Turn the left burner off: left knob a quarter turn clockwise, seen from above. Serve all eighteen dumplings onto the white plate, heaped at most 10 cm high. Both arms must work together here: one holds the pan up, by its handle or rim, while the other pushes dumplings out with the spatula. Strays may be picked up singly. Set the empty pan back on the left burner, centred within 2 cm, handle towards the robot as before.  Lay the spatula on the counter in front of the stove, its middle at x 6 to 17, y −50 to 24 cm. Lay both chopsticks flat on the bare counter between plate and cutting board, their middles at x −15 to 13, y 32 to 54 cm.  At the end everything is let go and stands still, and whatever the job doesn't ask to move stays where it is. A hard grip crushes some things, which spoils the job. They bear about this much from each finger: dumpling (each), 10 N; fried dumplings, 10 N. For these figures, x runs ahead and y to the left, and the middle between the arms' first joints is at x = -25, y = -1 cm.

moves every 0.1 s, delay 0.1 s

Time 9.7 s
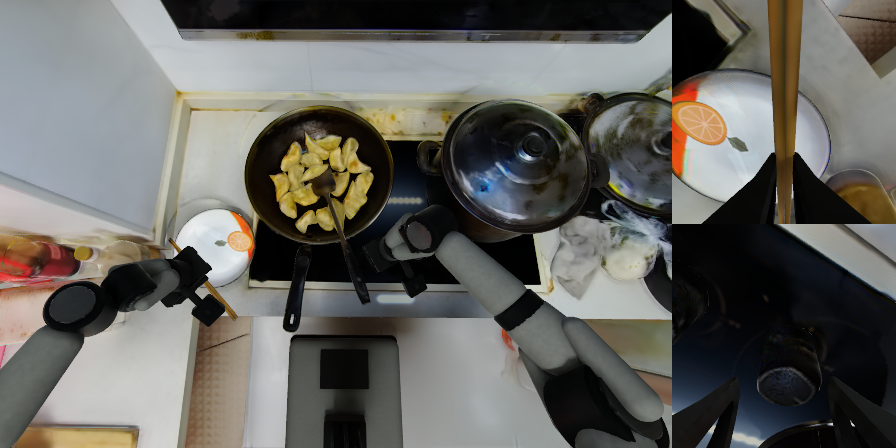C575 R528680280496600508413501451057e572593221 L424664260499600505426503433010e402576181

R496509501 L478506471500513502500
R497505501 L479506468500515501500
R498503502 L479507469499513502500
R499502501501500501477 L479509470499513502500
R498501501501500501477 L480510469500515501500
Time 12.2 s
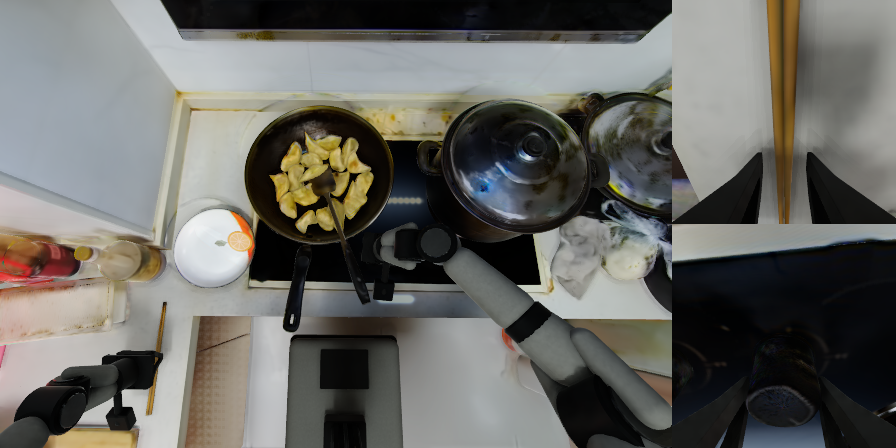C575 R527683280501600509401500516043e579596217 L392690219500599513400500501027e402566173

R503501501500521499490 L499486498
R503500501500521499490 L499472498
R502500501501519500490 L503463503500500501533
R502501501501518500490 L507462506501500500533
R502501501500512499490 L509475503501500500520
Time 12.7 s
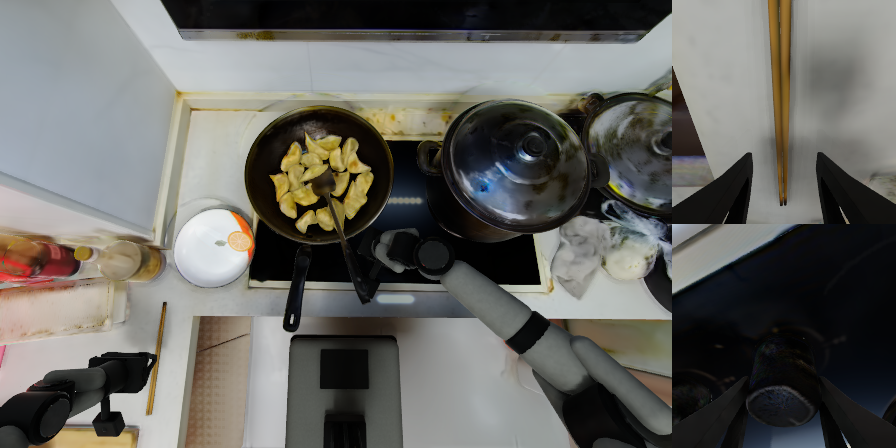C575 R527683280505600508412500548043e581598215 L394678221499599515400499502057e404558172

R501500500500511500490 L512479502501501500500
R502500501500513500490 L519477506
R502500501500513499490 L522474510502501500500
R501500500500513499490 L519473510
R502501500500514500490 L520472510502501501500
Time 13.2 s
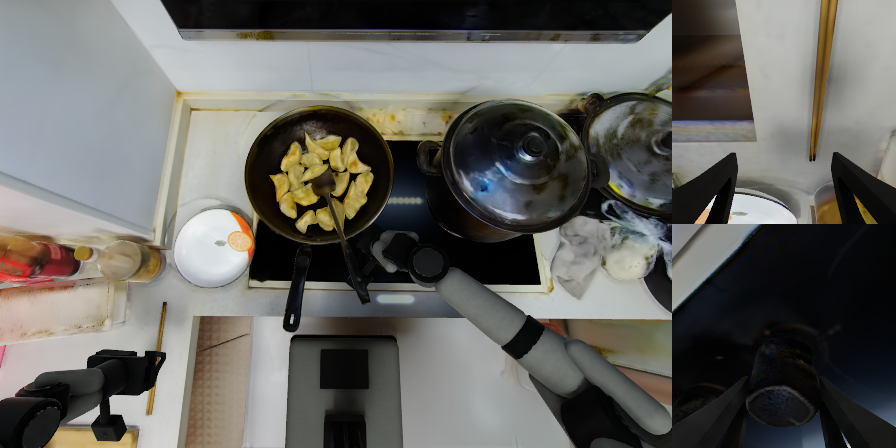C575 R527683280506600507424500565043e581599214 L403666224501598518400501503059e407548169

R502501500500513500490 L522473509502501501500
R502501500500513499490 L521473510503501501500
R501500501500514499490 L522474509
R502500501500514499490 L521474509502501501500
R502500501500512500490 L524476511503502501500
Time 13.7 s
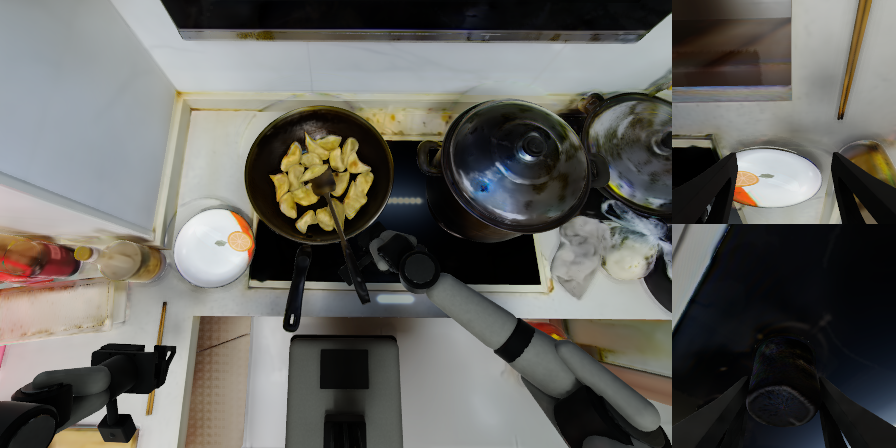C575 R527683280508600505441501581043e581602214 L415654229502598522400501504059e410541165

R502500500500511500490 L524477512503502501500
R502500501500510500490 L525479511503501500500e499501488
R501500501500506500490 L526481512503501500500e496506489
L532483515504502499500
L532484516504503500500
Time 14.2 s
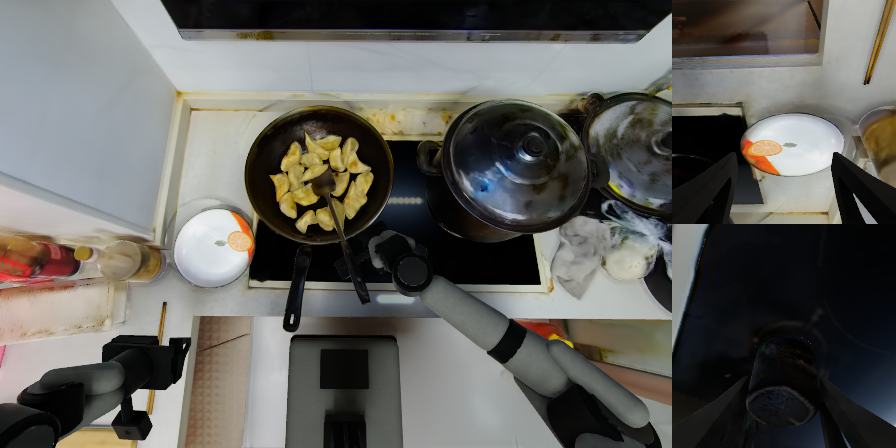C575 R527683280509600504451501587043e580603214 L428644235502596528400501506059e411540161

R502500501500501500518 L532486515504503500500
R502500501500501500518e499494502 L532489515503503500500
R502500500500501499514e499494502 L533490515504502499500
L534490514504503499500e492518506
R498500498 L534490515504503500500e492520508
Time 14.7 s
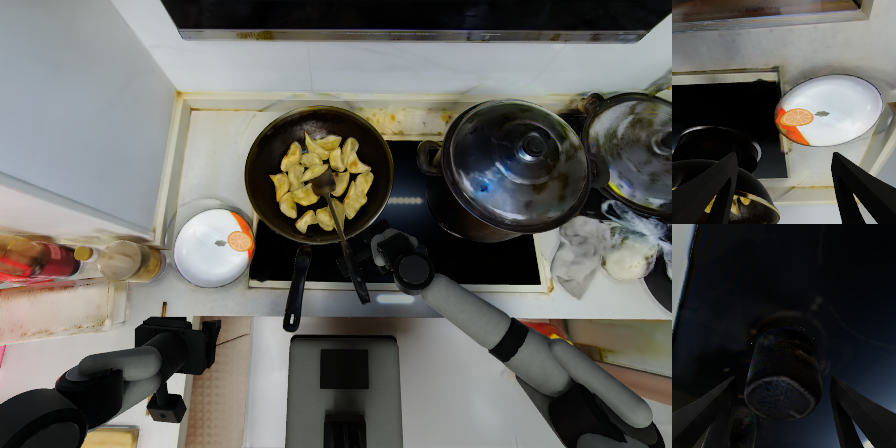C575 R528683281510599504453501588059e580602214 L444638243504594535400501509059e408545164

R498501498 L535488518505503500500
R499500499 L534486520505503500500
R501499500 L533489517504502500500
R502498501 L535489517505503499500
R507495504 L536492515505503499500
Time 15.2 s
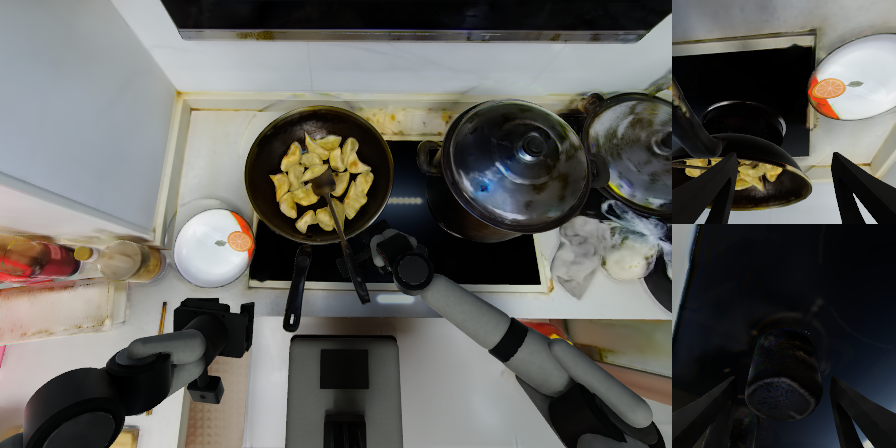C575 R528683281510599504453501588059e580601214 L459633251505591541401500512059e406553171

R512492506 L537494515504502499500
R515491507 L536496514503502499500e504513525
R516490507501500502500 L534504511e507513526
R512490504502499504500 L530509513503501501500
R512491503502499504500 L533512513503501500500
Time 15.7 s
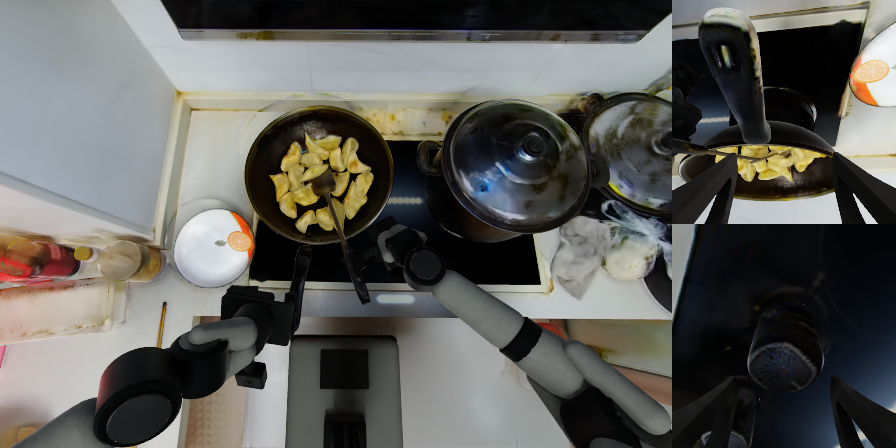C575 R532680283507600505451499587059e584599212 L476633257507589545401501514059e406561181

R510490498504496508500 L520511505
R507488493506493512500 L508507499
R508489488506492515500 Le503491500
R510493486505493515500 L498500501e504489500
R510492485506493515500 L499496504
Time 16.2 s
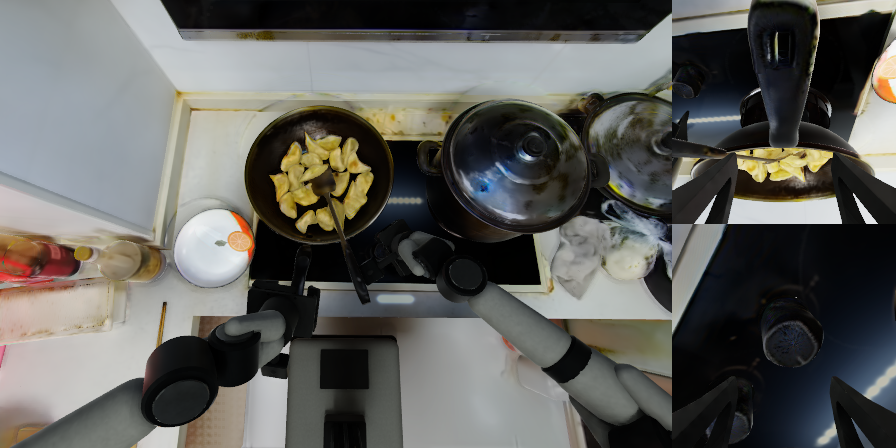C575 R533673279484598514443479579059e594595205 L480638256507590543401500514059e408565187

R508491486506492515500 L502495504
R507490486506492515500 L500502499
R507490487506493515500 L500503498
R505489487506492516500 Le504490500
R504488488506492516500 Le505488500
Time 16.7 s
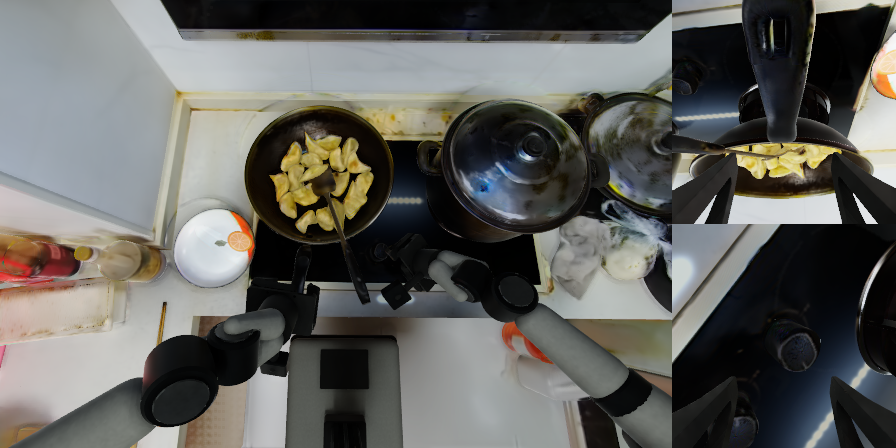C575 R533668272455587521440453565059e604592195 L481637257507589544401501515059e409564187

R503487489506492516500 L499496504
R501485490506492516500 L500497503
R500484493506493515500 L500502498
R499484494506493515500 L499502498
R496483495506492515500
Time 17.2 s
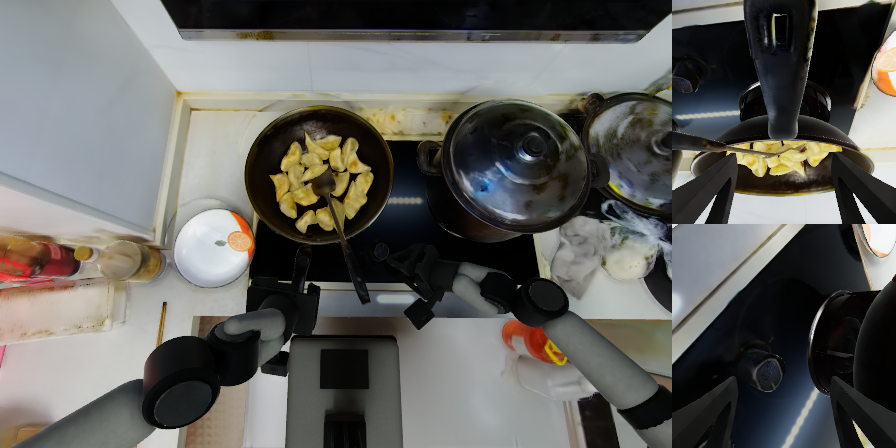C575 R530658268429567521449430549059e607592191 L481636258507589546401500515059e410561187

R495483495506492515500 Le504491500
R494481496507492515500 Le505490500
R491480496507491516500 L501497502
R495489498504495510500 L501498502
R496491498503496508500 L500502498
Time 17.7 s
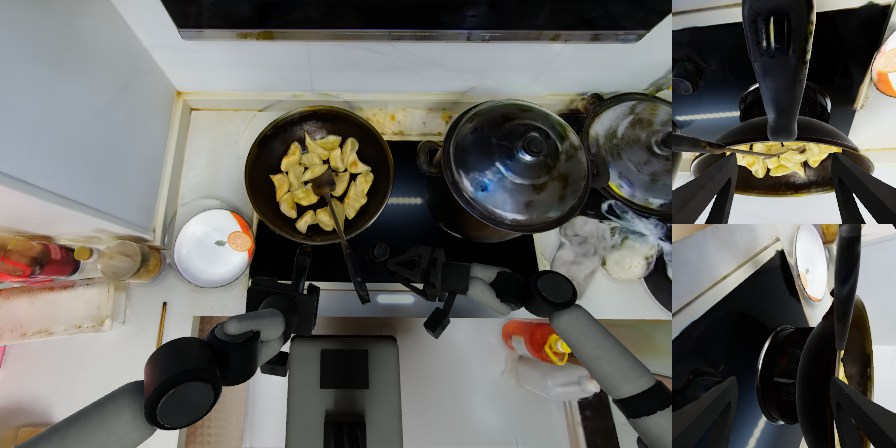C575 R527650265413546516462415535059e606596192 L481636258507589546401500515059e411559187

R495488497504495510500 L499502498
R495487499504495510500
R497494499502497506500
R498495499502497505500 Le504492500
R498493499502497505500 Le505491500
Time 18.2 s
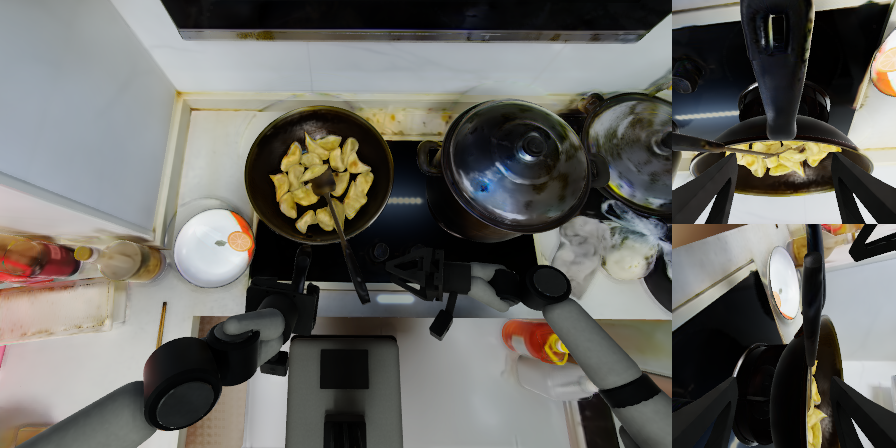C575 R525645264406533511471408527059e604600193 L480637258507589545401500515059e411558187

R498493499502498505500 L501497502
R498494499502498505500 L501498502
R499495499502498504500 L500502498
R498496500501498504500 L500502498
R499495500501498504500 L500500500
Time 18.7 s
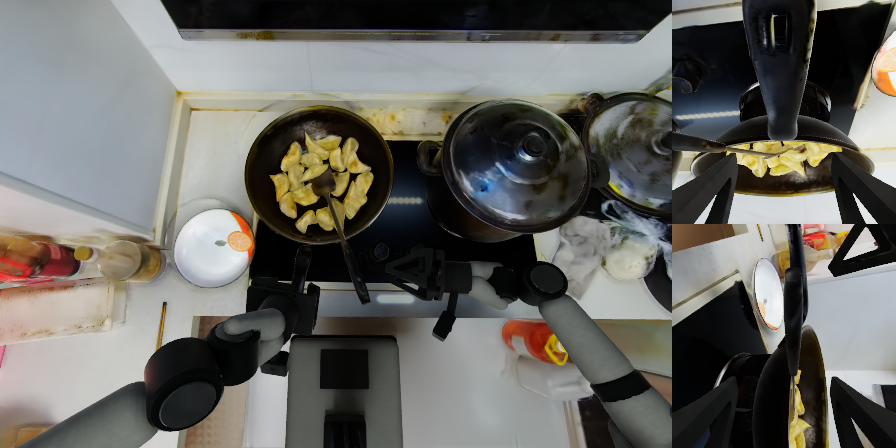C575 R523642263404526508476406524059e603602193 L481636258507589546401500515059e412557187

R500496500501499503500
hold
Le503495500
Le503495500
L500498501
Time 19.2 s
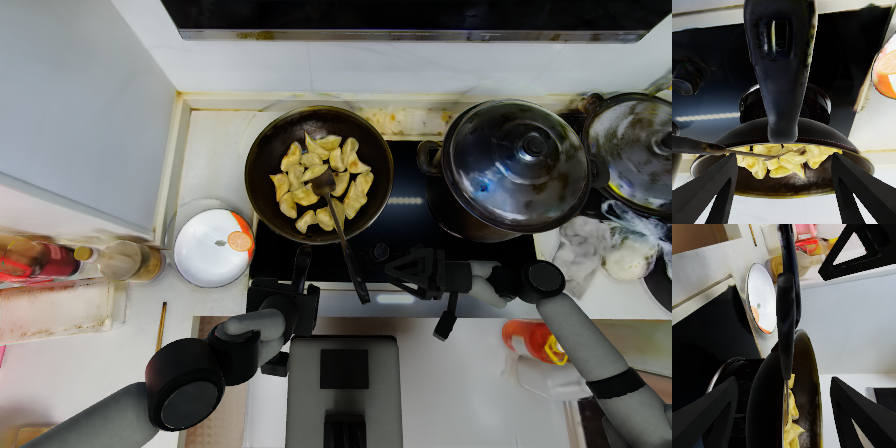C575 R523641263403524507478405523059e602603194 L481637257507589545401500515059e412556187

hold
hold
hold
R494502501 L500506503
R487503501 L501512507
R475506502500500501500 L502522511
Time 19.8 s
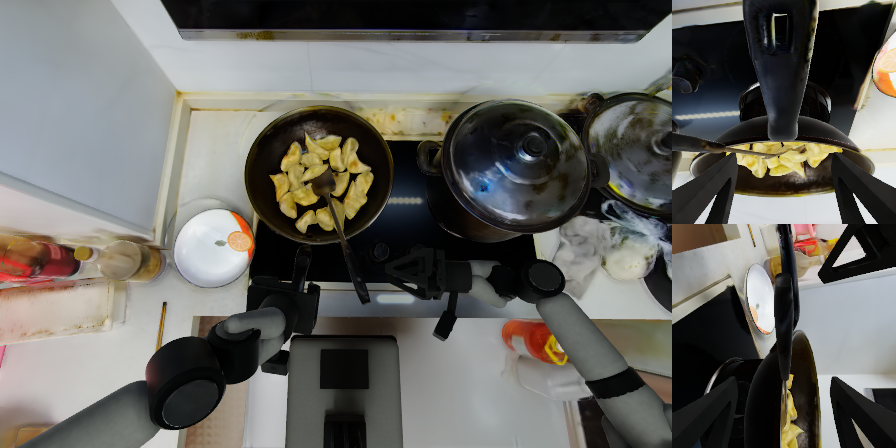C575 R522641264403523508480405522059e601605194 L481637260507588546401500515059e413557189

R468509502 L504531512
R462510499500499501500 L505535513
R463510499 L505535512
R476506499 L504521507
R488503498 L503508501
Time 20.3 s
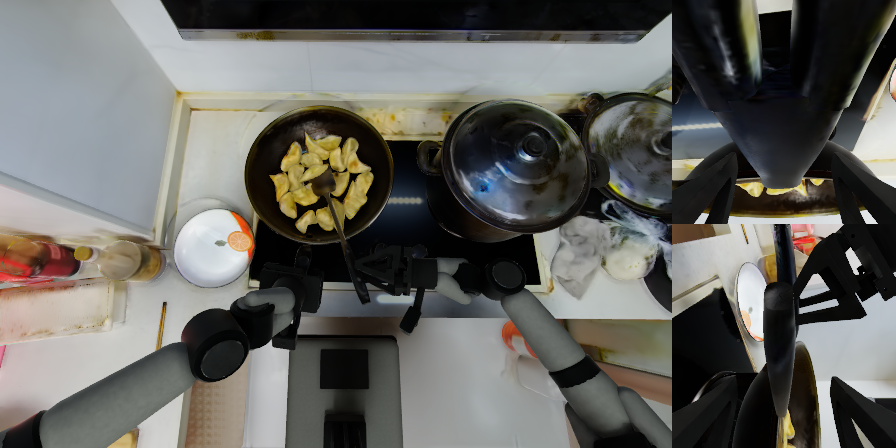C575 R507644265402520507481404521059e597610197 L482652266507589545401500514059e415564196

R497503500499500500460 L501501500500501500460
R499503500499500500460 L500501499500501500460
R499503499500500499460 L500501499500501500460
R499502499500500499475 L499501499500500501475
R499502499499500500487 L499501500500500501475
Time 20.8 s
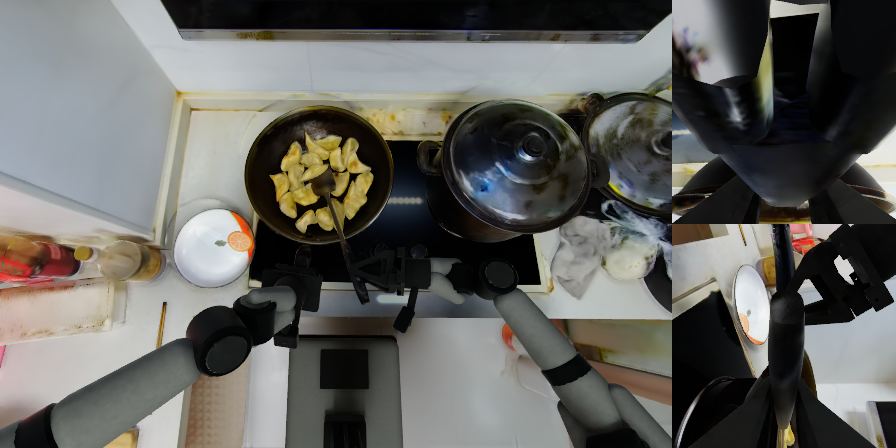C575 R507645265403521508481404521014e595611197 L482652266507589545401501514027e415566197

R499500499500500500487 L499500500500500500475
R499500499500500500487
hold
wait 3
R500498498
R501497496
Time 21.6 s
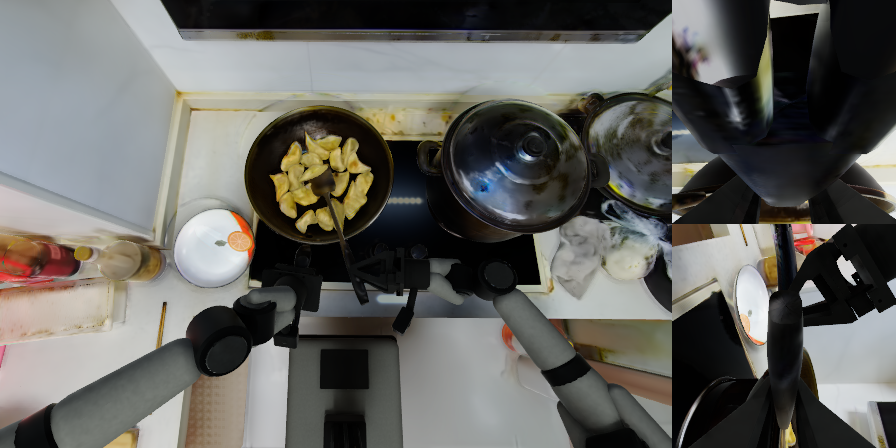C575 R506645265403521508481404521014e596611197 L482652266507589545401501514027e415566197

R503492491 L500500501501500500490
R506489489
R505478491 L500498501505500499490
R505470496 L500497500507500499490
R503461501 L500495501508500499490
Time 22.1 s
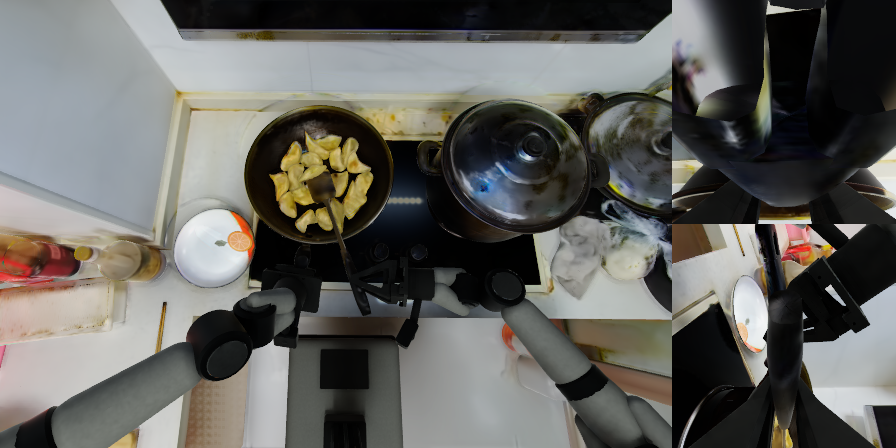C575 R507638259402521507481405523014e600606194 L482652266508586550401500515027e414566196

R503459503 L500495500508500498490
R502471503 L500495500506499498490
R502471502 L500484501504499499490
R502465502 L501473504505499499490
R502455502 L502461507506500499490
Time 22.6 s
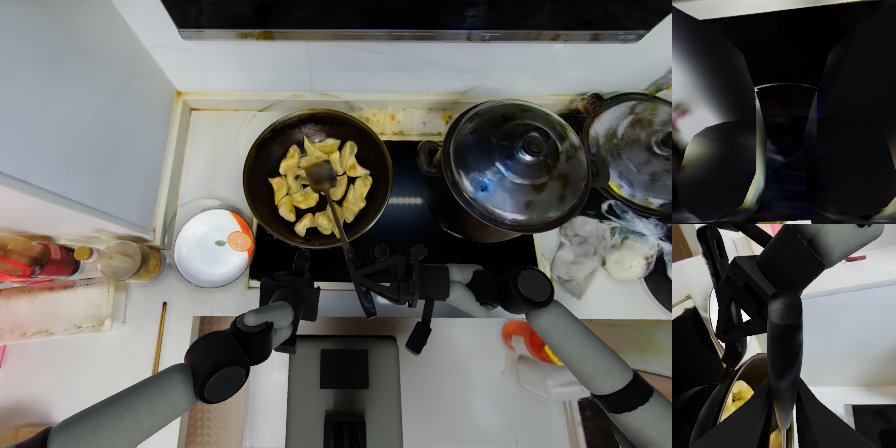C575 R507622259402521506481405524014e605595194 L481651262509584553401501515026e413564192

R502453503 L502452513508500499490
R502455503 L503444519511500499490
R502456502 L503440524513499499490
R501473502 L501460517509499499490
R501489501 L502477511506500499490
